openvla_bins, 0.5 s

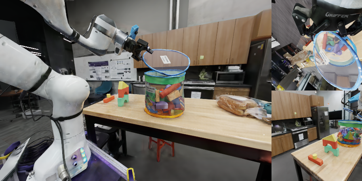R 84 -198 592, 87 49 10, -26 27 93, 88. Camera 308, -4 -98 -21

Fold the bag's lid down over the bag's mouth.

131 142 155 86 103 117 255
